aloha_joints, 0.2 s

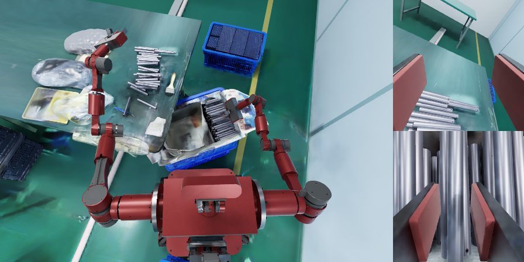R joints 149 -88 -90 -22 32 84 -116, 607 -177 -203, 0 51 -86, 94 28 17, 24. L joints -151 -79 106 -64 -32 47 -19, 894 426 309, 92 -30 -25, -16 -88 44, 50. Camera 1 35 1124, 35 0 -94, -3 -100 -1
[-2.637, -1.375, 1.850, -1.118, -0.565, 0.820, -0.332, 0.55, 2.609, -1.540, -1.563, -0.380, 0.553, 1.458, -2.018, 0.26]

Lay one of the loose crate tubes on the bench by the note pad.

[-2.637, -1.375, 1.850, -1.118, -0.565, 0.820, -0.332, 0.55, 2.611, -1.540, -1.562, -0.360, 0.555, 1.442, -2.027, 0.25]
